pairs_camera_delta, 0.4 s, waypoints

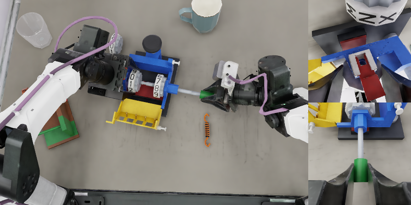R 137 -19 850, -88 -10 46, 25 -93 28, 22. L -61 -60 879, 35 6 93, 20 -98 -1, 62. Camera 891, -7 -31 -95

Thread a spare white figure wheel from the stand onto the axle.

R: grip=-4 | L: position x=+7 y=+1 z=-1 rotation rx=+0.4 ry=-0.5 rz=+0.1 grip=-11
